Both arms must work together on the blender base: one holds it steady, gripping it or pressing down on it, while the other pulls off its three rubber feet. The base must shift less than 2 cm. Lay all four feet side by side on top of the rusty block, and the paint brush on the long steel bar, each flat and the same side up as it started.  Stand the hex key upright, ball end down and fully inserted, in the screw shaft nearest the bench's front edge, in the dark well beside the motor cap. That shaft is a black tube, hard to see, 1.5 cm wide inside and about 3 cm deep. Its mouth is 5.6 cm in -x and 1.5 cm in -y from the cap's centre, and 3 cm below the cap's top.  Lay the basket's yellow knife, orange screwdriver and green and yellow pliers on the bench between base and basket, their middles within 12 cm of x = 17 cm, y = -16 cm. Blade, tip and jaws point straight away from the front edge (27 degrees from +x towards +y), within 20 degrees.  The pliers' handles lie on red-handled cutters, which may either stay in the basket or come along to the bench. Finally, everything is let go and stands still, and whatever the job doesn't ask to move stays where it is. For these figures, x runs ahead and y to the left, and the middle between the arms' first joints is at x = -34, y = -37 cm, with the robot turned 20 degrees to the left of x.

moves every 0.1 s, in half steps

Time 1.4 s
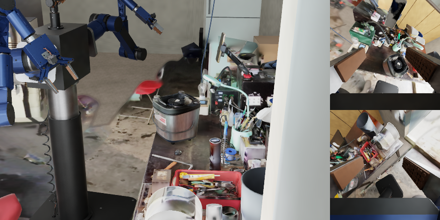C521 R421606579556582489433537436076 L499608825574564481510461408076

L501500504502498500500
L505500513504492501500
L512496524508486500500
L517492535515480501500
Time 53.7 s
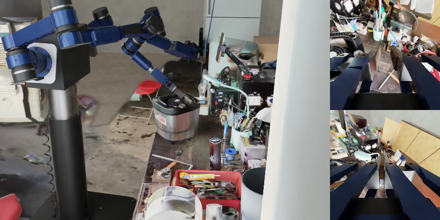C521 R543610687577544546560476424000 L521660715573568503518484403024

L504514524504492501506
L504514524504492501500
L504514524506490501500
L503514522506490501500
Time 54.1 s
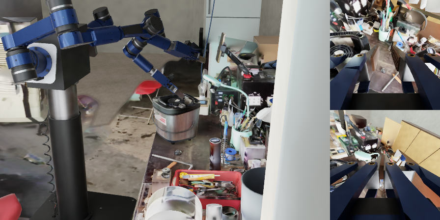C521 R543610687577544546560476424000 L522663720572568511525489404026

L503514522504492499509
L501512522504492499509
L502512524504490501506
L503514522504490501500
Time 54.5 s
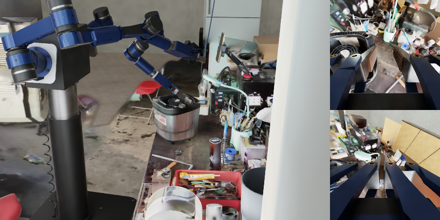C521 R543610687577544546560476424000 L523666725572567518532492406034

L503512520504492501500
L502510518504494501500
L502510516502494500500
L501508514502494500509
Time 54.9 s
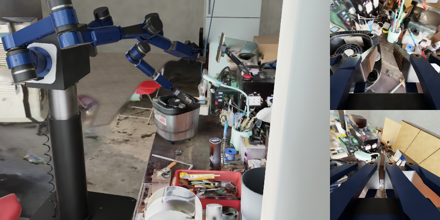C521 R543610687577544546560476424000 L523668729570567524537494407036

L503508514504494501509
L503508512502496501506
L500506510502496500500
L500506508
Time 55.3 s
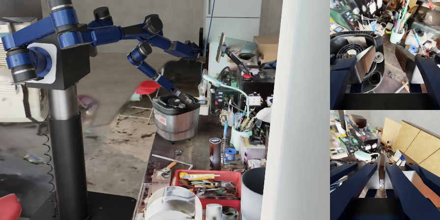C521 R543610687577544546560476424000 L524670732569567528540496408042

L500506508502496500500
L500504510
L501504506500498502500
L501504506500498502500
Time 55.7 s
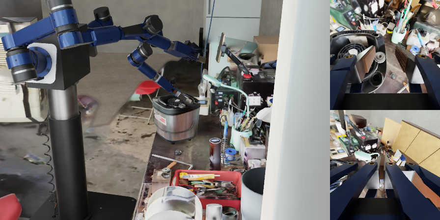C521 R543610687577544546560476424000 L524670733569567530542497409042

L501504506502496500500
L501502506
L499502504
L499502504
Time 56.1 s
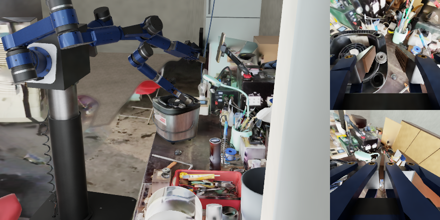C521 R543610687577544546560476424000 L524671734568566531543498410042

L501504504502498500500
L501504506
L501502504
L501502504500498500500
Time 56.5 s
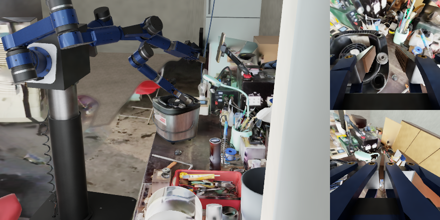C521 R543610687577544546560476424000 L524672735568566532544499410042

L499502504
L499502504500498502500
L501502504
L501502504502498500500
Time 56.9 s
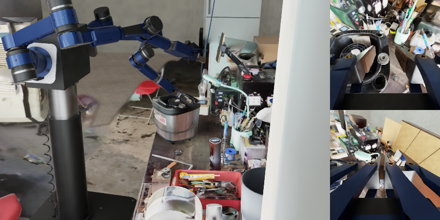C521 R543610687577544546560476424000 L524672736567566534546499411042

L501502504
hold
hold
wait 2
L500516502
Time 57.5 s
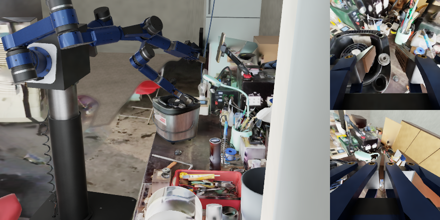C521 R543610687577544546560476424000 L524673737567566535546500411042

L499546506
L497552507
L497526505
L499506502
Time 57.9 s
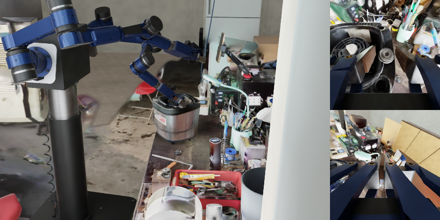C521 R543610687577544546560476424000 L524680738567566535546500411042

hold
hold
hold
L500500500500498500478
L500500500500498500478
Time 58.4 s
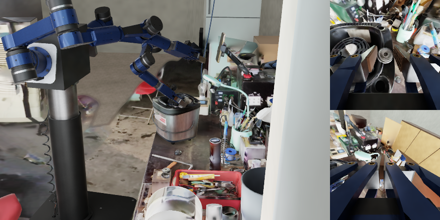C521 R543610687577544546560476424000 L524680738567566535547500412034

L500500498500500500486
L500500500500500500488
L500500500500500500488
L500500500500500500488
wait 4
L502486500
L500458500
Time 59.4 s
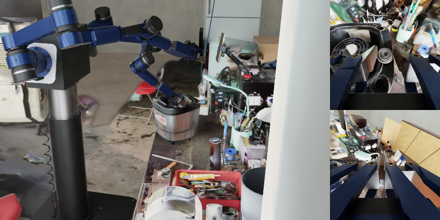C521 R543610687577544546560476424000 L524678738567566535546500411033

L500452500
L502476500
hold
hold
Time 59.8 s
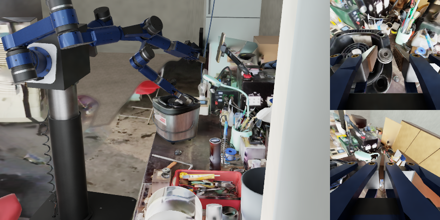C521 R543610687577544546560476424000 L524673738567566535546499411033

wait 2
L489496455499514502490
L458484356494544510490
L427470295493562512490
L431470340496550507490
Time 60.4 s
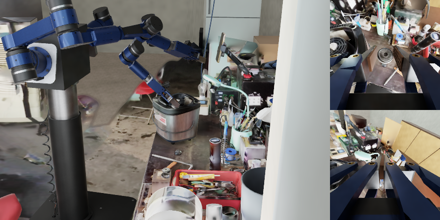C521 R543610687577544546560476424000 L515670712569571513520499402033

L468484434499520502490
L495496489
hold
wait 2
L500506492498504500490
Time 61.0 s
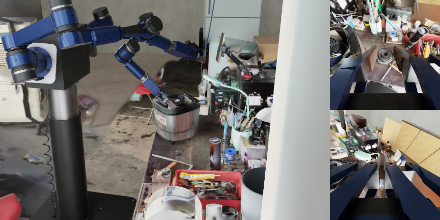C521 R543610687577544546560476424000 L511668703569572506510498401033

L502520467499510502490
L503538436499520504490
L498556406497528505490
L494568388495536505490
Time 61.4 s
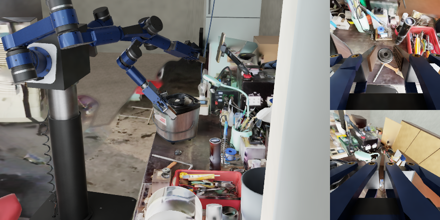C521 R543610687577544546560476424000 L512678686567574491491496400033

L488574373495542505490
L485576368497546503490
L477576368496548499490
L468572372495550495490
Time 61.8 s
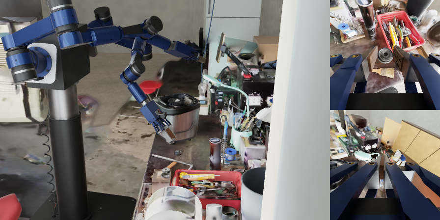C521 R543610687577544546560476424000 L508693656559573465455493411033

L460566384496550491490
L457560397497546488490
L453552413497542488490
L450542430495538489490
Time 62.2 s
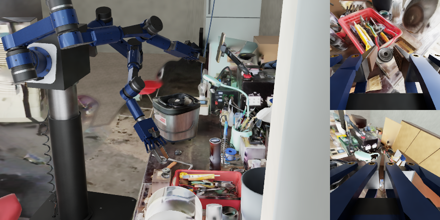C521 R543610687577544546560476424000 L499704634549566443426496433033

L457534447498532490490
L467526465498522492490
L479514480497512495490
L490506494
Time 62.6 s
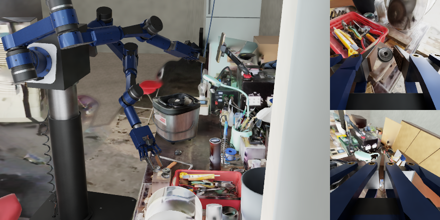C521 R543610687577544546560476424000 L493709627543563435417500444033

hold
hold
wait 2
L502512500
L502536500
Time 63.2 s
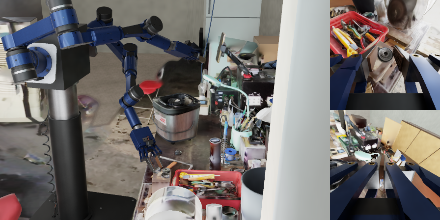C521 R543610687577544546560476424000 L493711627543562435417500444033

L499542502
L497522503
L498504500
hold
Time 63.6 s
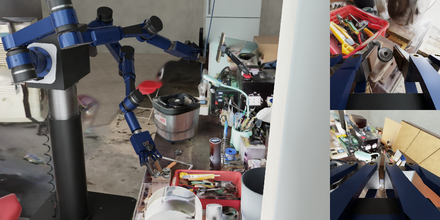C521 R543610687577544546560476424000 L493715628543563435417500444033

hold
hold
L500500500502500500514
L500500500502500500510
L500500500500500500507
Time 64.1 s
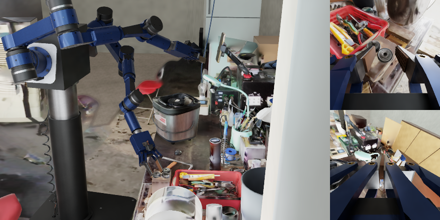C521 R543610687577544546560476424000 L493715627543563435417500445042

hold
hold
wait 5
L503490495
L509472486497500497500
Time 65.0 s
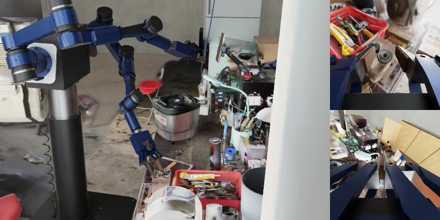C521 R543610687577544546560476424000 L493713626543562435417500445042

L511468485497502495500
L504486493
hold
hold
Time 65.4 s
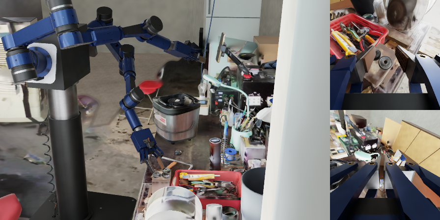C521 R543610687577544546560476424000 L494710625544561434416501445042

hold
hold
L503498505499494502500
L513496520500480510500
L519494539502468516500
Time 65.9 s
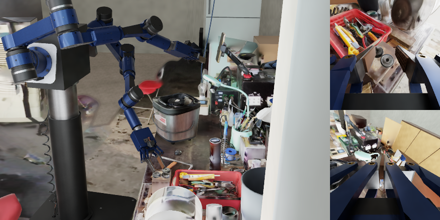C521 R543610687577544546560476424000 L496710628547564439423497437042

L523488554501456520500
L522484567501450522500
L517482572501448520500
L513480571499452515500
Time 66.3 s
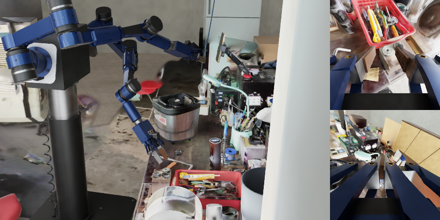C521 R543610687577544546560476424000 L500708644556573460454487412042

L504482559500464510500
L502488536501478506500
L503494512500492502500
hold
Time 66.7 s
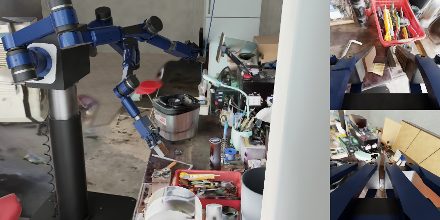C521 R543610687577544546560476424000 L501706650558575469468486406042

hold
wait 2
L514512525500490502500
L547544594505464505500
L576576673511436510500
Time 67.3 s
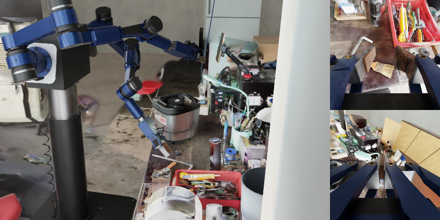C521 R543610687577544546560476424000 L508712665561578483488488401042

L576588727514420509500
L559580741517418504500
L531560708516432500500
L513534633512458497500
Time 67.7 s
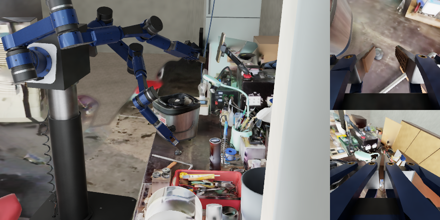C521 R543610687577544546560476424000 L519726711557578525542499409042

L503514549504486499500
L500504508
hold
hold
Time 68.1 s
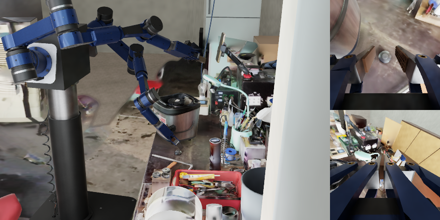C521 R543610687577544546560476424000 L519728714556578528545499411042

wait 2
L500516500
L503544503
L499548506
L495524505
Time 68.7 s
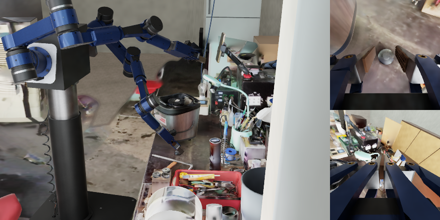C521 R543610687577544546560476424000 L520734716556578528545499411042

L496506501
hold
hold
hold
hold
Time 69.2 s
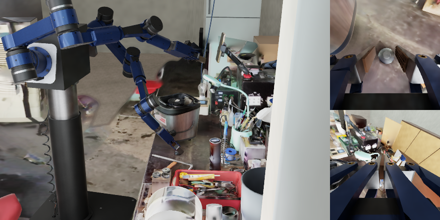C521 R543610687577544546560476424000 L520735716556578528545499411042

L500500500500500500478
L500500500500500500478
L500500500500500500487
L500500500500500500489
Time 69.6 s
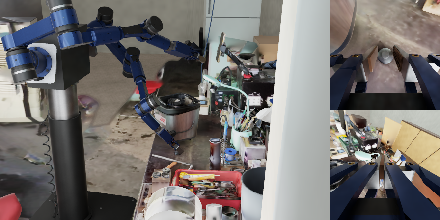C521 R543610687577544546560476424000 L520735716556578528545499411032

L500500500500500500489
L500500500500500500489
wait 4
L500488500
L502462500
L502456500
L504478499
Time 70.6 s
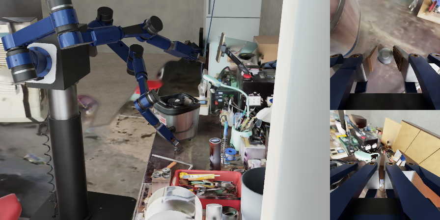C521 R543610687577544546560476424000 L519729715556578528545500411032

L502496500
hold
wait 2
L497492472499508502490
L489474400492532508490
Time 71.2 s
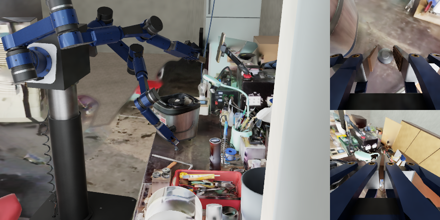C521 R543610687577544546560476424000 L519727710556579523539499408032

L473446324484558510490
L451418284480574509490
L433404286481576505490
L429408324483564498490
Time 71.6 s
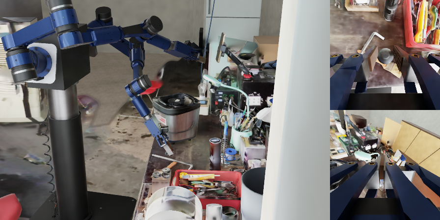C521 R543610687577544546560476424000 L507710666553583481486487402032

L450436393489540496490
L481474461496514499490
L497496495
hold
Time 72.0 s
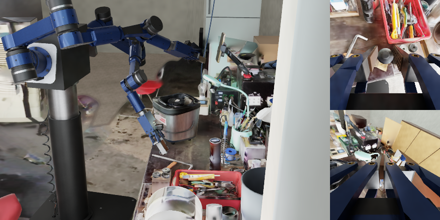C521 R543610687577544546560476424000 L502705656551581472474484405032

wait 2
L499500496502504500490
L495504487502514500490
L490510476503524497490
L484514469505530495490
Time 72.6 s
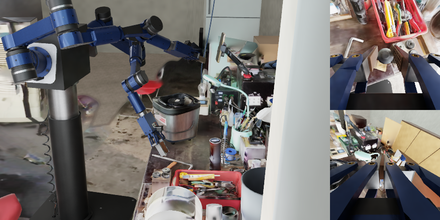C521 R543610687577544546560476424000 L501705653549581468464486408032

L483514461505536495490
L480514458504542493490
L480512459504542491490
L483510461504540489490
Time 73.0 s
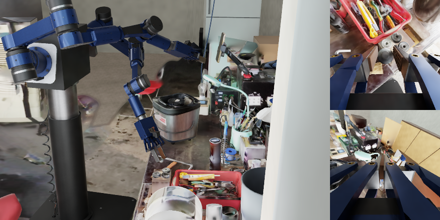C521 R543610687577544546560476424000 L497708643541579455433494426032

L485506462502536489490
L484504469502530489490
L491502478500522492490
L493502487499514496490
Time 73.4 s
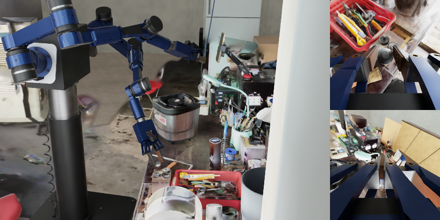C521 R543610687577544546560476424000 L494709637537577447418499442032

hold
hold
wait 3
L502512500
L501534498
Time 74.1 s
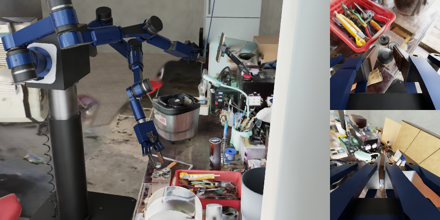C521 R543610687577544546560476424000 L494711636536577447418499443032

L500538500
L496520501
L500504500
hold
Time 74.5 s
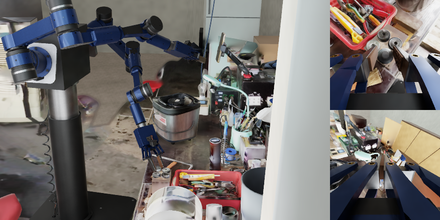C521 R543610687577544546560476424000 L494715637536577447418499443032

hold
hold
L500500500500500500514
L498500500500500500511
